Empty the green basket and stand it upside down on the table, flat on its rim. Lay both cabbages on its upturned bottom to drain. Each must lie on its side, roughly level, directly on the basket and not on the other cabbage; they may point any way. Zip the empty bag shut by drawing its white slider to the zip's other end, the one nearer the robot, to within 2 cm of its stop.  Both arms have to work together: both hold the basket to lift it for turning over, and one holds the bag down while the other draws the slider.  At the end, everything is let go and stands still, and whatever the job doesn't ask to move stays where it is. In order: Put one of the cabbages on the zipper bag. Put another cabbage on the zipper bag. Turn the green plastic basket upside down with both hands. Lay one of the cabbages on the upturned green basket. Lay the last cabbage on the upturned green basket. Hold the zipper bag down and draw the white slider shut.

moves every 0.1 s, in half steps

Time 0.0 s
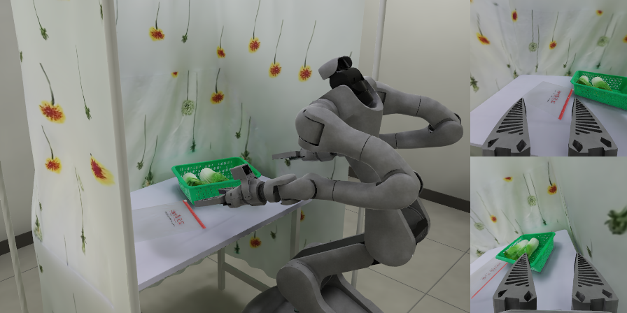C520 R549677721423536553563531571119e688623636 L475676617425536555560502580119e606624519

R496500498e499504498
R485502489503496498500e491514494
R468506479509492496500e482530488
R453506472513488493500e474546484
R443506469514486492500e464558481
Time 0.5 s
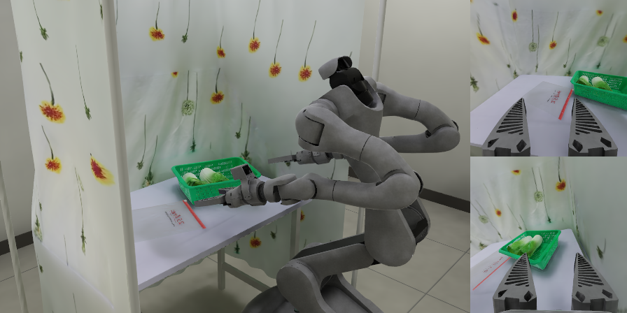C520 R542679715421536550560524577119e684630634 L475676617425536555560502580119e606624519

R435504471516486491500e453566479
R429502477519488489500e444574481
R429496487522490489500e436576482
R430490496522492489500e428576485
R436484507521496488500e422574487
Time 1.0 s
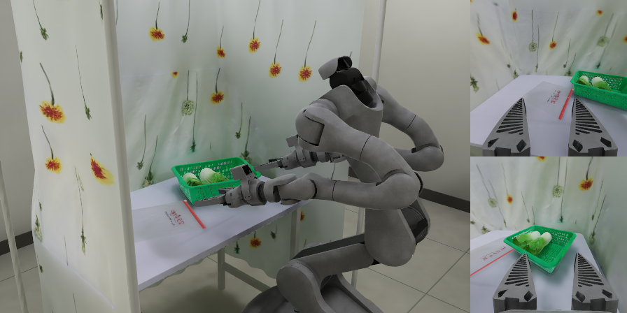C520 R526681709421537548553503585119e670646629 L475676617425536555560502580119e606624519

R441476518519498489500e415570492
R450468526517502490500e416562496
R459464529516506491500e418554500
R469462532513508493500e425546502
R478462531511508495500e434536503
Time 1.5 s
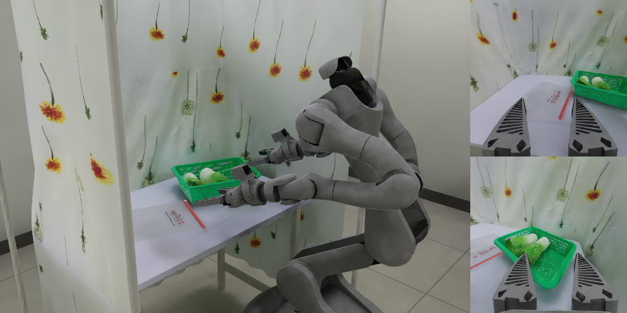C520 R516675715426538555555487583119e652659628 L475676617425536555560502580119e606624519

R485464528508508497500e444528504
R491472521504508499500e457520502
R495480513e472512503
R499490508e487506502
R501494504
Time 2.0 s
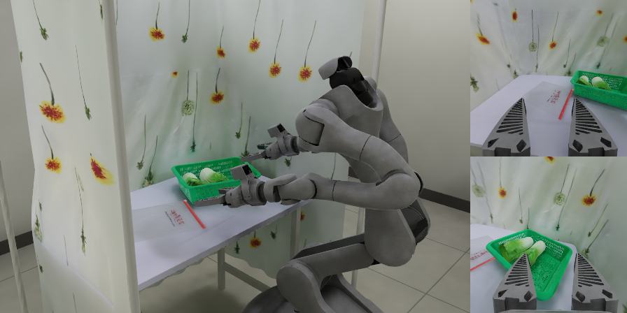C520 R514670718429537559558484580119e644663629 L475676617425536555560502580119e606625519

R501496504
R501496504
R501496502
R501498502
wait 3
L501498514498502501500
L501498529498504501500
L500494562494510502500
L500492586492516503500
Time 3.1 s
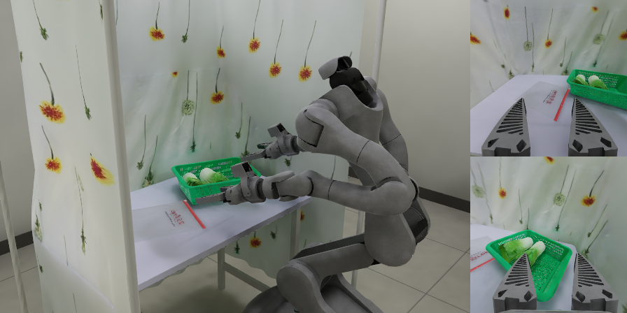C520 R514670718428537559558484580119e644663629 L476677626427537558563504577119e600633520

L499488612491520504495
L497490626489522505495
L494492632490522507494
L491494632490522510500
L490500633489522508494
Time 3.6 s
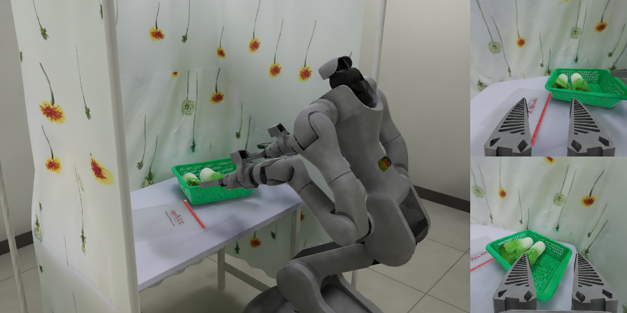C520 R514670718428537559558484580119e644663629 L478678658439542567577512563109e570661531

L489502631489522508500
L485500629489520508494
L487500630489522508500
L486500631490522507500
L489502631490520507500
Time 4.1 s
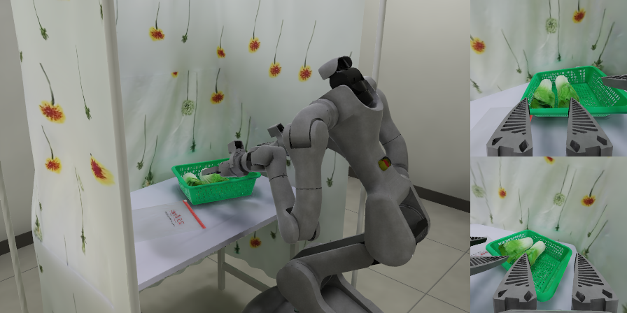C520 R514670718429537559558484580119e644663629 L478682690451547573587521545102e538673558

L494508632489520505500
L495512634489522505500
L494514618491520504500
L493514603494516505500e452478577
L496506574497512502500e474484553
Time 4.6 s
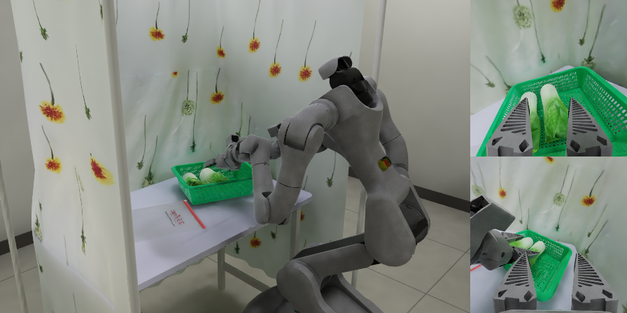C520 R514670718429537559558484580119e644663629 L479687718462553576592526528102e520669580

L496502550498508501500
L496498525
L498496511
L501496504
hold
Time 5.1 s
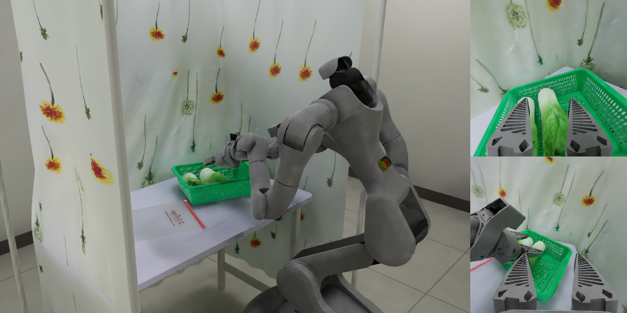C520 R514670718429537559558484580119e644663629 L478687723464553577593527525102e518668584

hold
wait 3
L498506504498498501500
L496512508497498500500
L490526517493498497500
L485536523489498498500
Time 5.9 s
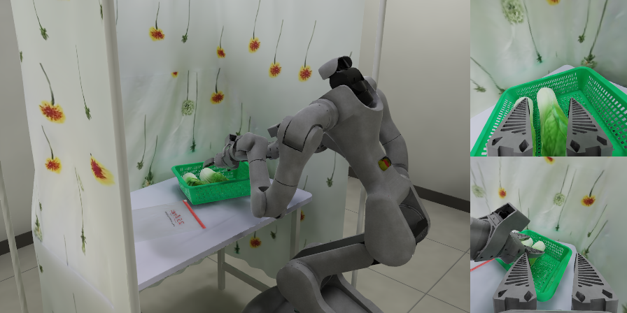C520 R514670718429537559558484580119e644663629 L477691726464556575593527525102e518667587

L484544529488498497500
L481546531488496497500
L484544529488496497500
L489536530490498497500
L491526521494500499500
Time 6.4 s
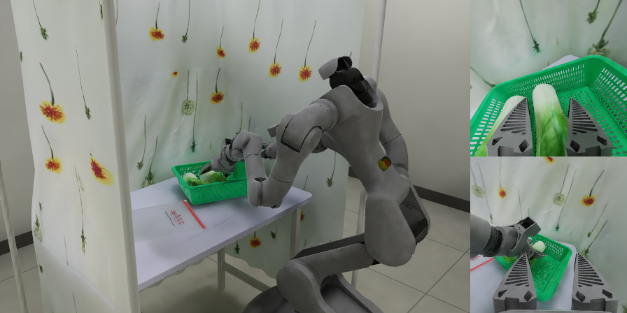C520 R514670718429537559558484580119e644663629 L473702732463563568593528524102e516663598

L496518518
L498514511499500498500e511500515
L500510507e512500513
L500506503499500498495
L502506499499500498495
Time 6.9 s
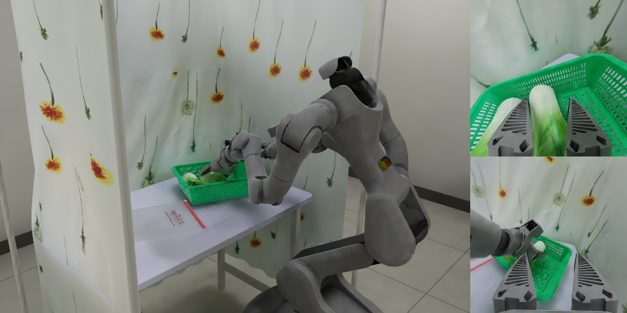C520 R514670718429537559558484580119e644663629 L473704735464564568593527523098e516662600

L499502498500498500492
L499500498500498500492
L498502497499500498492
L498504497499500498492
L498502497500498500492
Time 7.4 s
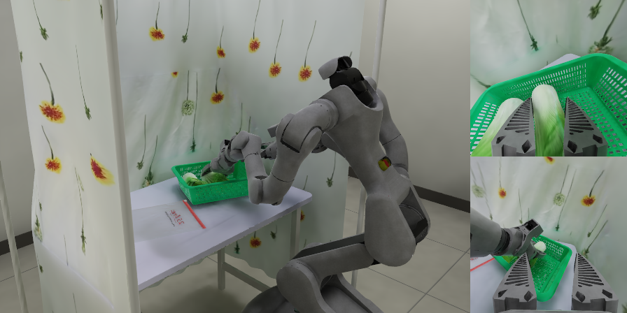C520 R514670718429537559558484580119e644663629 L472704735464564567593527524081e516662600

L502502499500500500492
L503502500500500500492
L503500500500500500492
L501498502500500500492
L500500500500500500492
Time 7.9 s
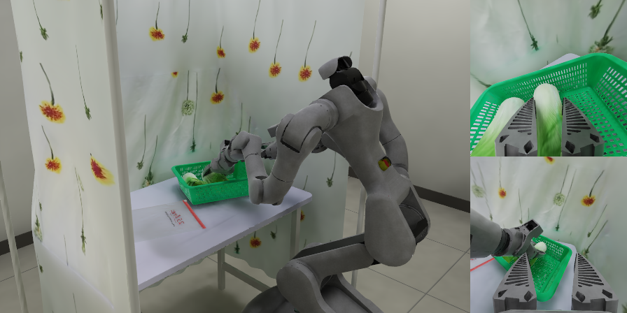C520 R514670718429537559558484580119e644663629 L473705735464564567593527524067e517662600

L500500500500500500492
L500500500500500500492
L500500500500500500492
L500500500500500500495
L500500500500500500495
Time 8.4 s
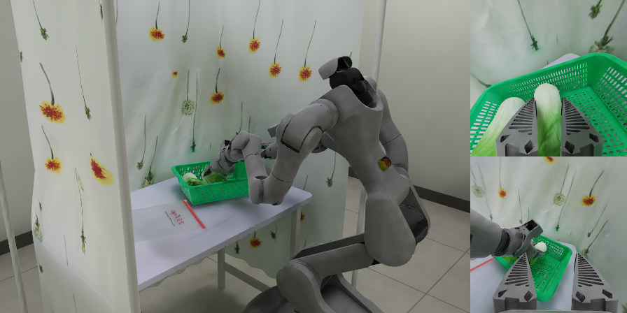C520 R514670718429537559558484580119e644663629 L473705735464564567593527524065e517662600

L500500500500500500506
hold
hold
hold
L499486498503500500500
L499472498
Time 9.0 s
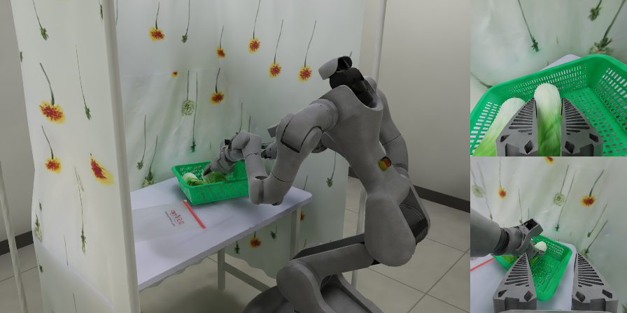C520 R514670718429537559558484580119e644663629 L473703734464564568593527524065e516662600

L498442497508502501500
L495416496515504504500
L489390495519504506506
L493382490518504504500
L486384483520502503500
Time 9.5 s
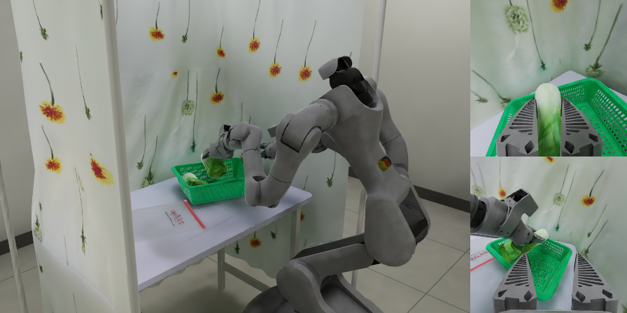C520 R514670718429537559558484580119e644663629 L471679733464553577593527525062e513662595

L476390478520500503500e492502481
L458422456514496502500
L443450438510490500500
L422480416505484496500
L416496403503482493500
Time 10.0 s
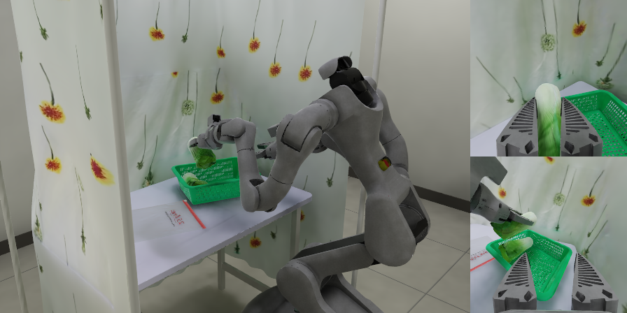C520 R514670718429537559558484580119e644663629 L456664718457545578590523536062e511664587

L413504400501482494500
L414506401501482494500
L416508403501482494500e510510459
L418510404503482493500e510508463
L420522410500482493500
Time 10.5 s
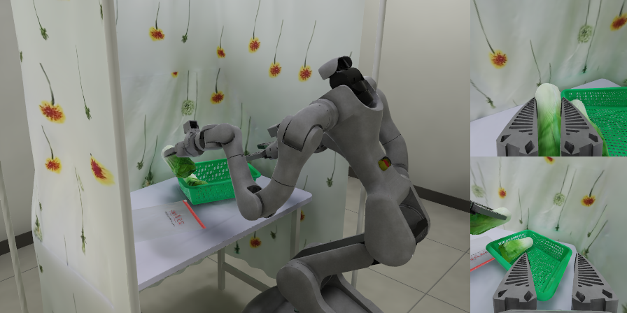C520 R514670718429537559558484580119e644663629 L433665693447546571584518551062e512665576

L426532418497484492500
L435552426495486489500
L441566432493488487500
L446574438492488489500
L444574439492488489506e505502494
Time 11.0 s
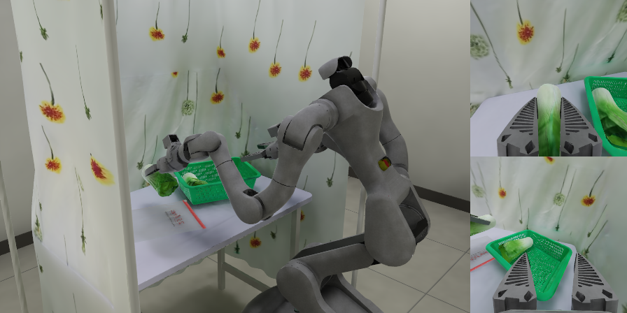C520 R515670718429537559558484580119e644663629 L417679674443555561578513561059e511665570

L443576438492486489506e502502499
L443574438492486489500
L445570441492488489506
L446566445493488490500
L500500500500500500506
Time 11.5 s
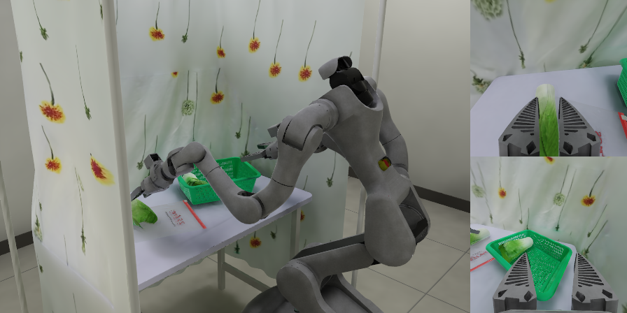C520 R515670718429537559558484580119e644663629 L404695660442564551572511568051e510665569

L500500500500500500506
L494510492
L492514489499498498506
L497498502
L497498502500500500506
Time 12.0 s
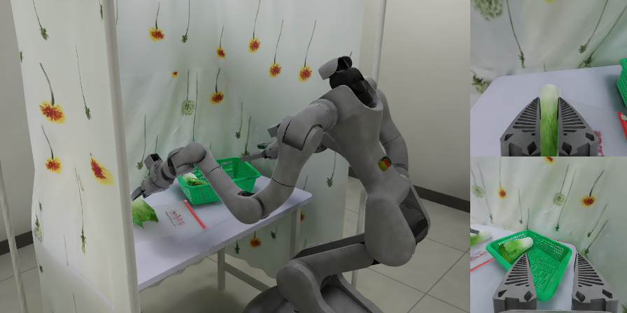C520 R515670718429537559558484580119e644663629 L404696659442564551572511568044e510665569

L498498501500500500506
hold
L500500500500500500506
hold
L500500500500500500506
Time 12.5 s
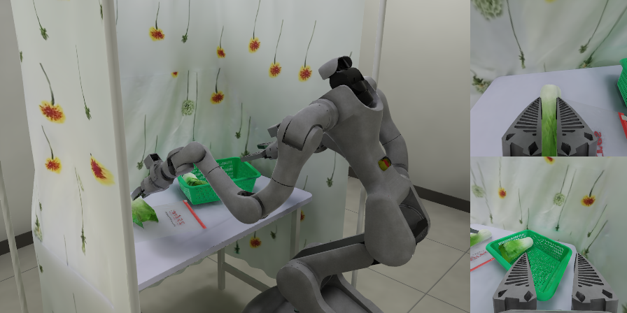C520 R515670718429537559558484580119e644663629 L404696659442564550572511569037e510665569

L500500500500500500506
hold
L500500500500500500506
hold
L500500500500500500506
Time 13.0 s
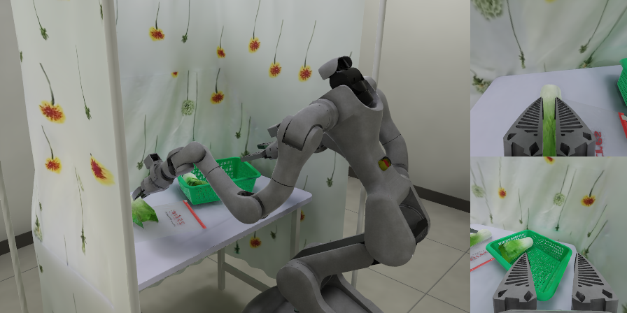C520 R515670718429537559558484580119e644663629 L404696659442564550572511569029e510665569

L500500500500500500506
hold
L500500500500500500506
hold
L500500500500500500506
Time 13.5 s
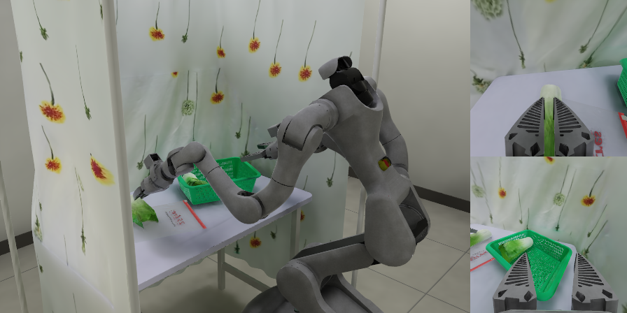C520 R515670718429537559558484580119e644663629 L404696659442564550572511569022e510665569

L500500500500500500506
hold
L500500500500500500506
hold
L500500500500500500506
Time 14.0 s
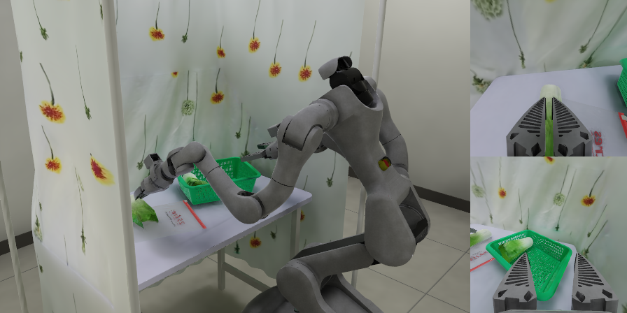C520 R515670718429537559558484580119e644663629 L404696659442564550572511569015e510665569

L500500500500500500506
hold
L500500500500500500506
hold
L500500500500500500506
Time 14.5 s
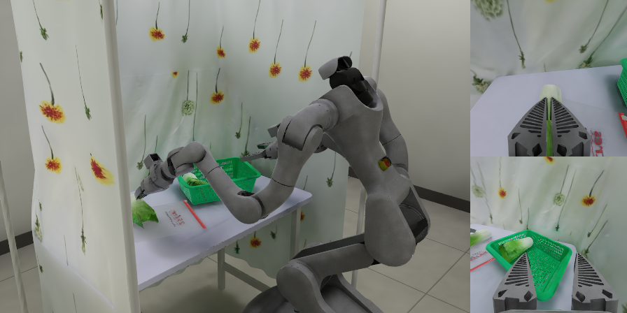C520 R515670718429537559558484580119e644663629 L404696659442564550572511569007e510665569

L500500500500500500506
hold
L500500500500500500506
hold
L500500500500500500506
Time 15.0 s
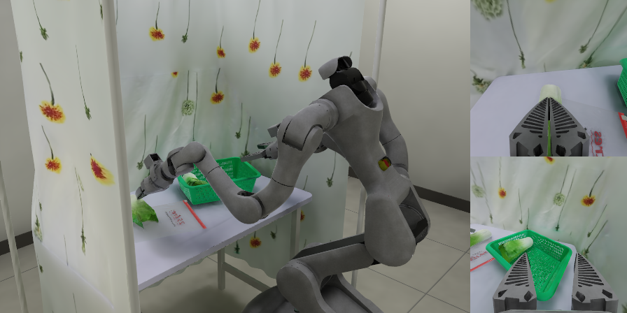C520 R515670718429537559558484580119e644663629 L404696659442564550572511569000e510665569

hold
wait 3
L503490498501500502500
L506480495505500504500
L518462494507502507500
L529448499509506509500
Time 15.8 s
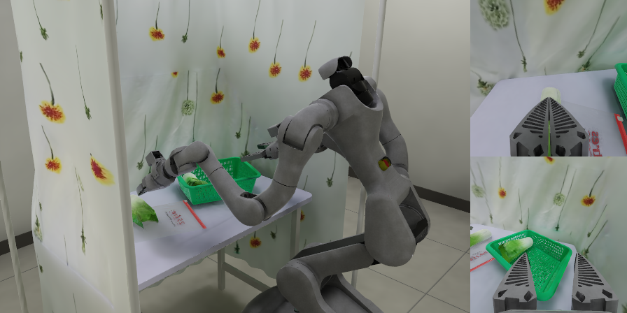C520 R515670718429537559558484580119e644663629 L406690659440560553572511568000e512666567

L546440519506512508518
L556440534501514509518
L572456562497520507540e496498508
L580470578495524506531e491496521
L583484588495524506540
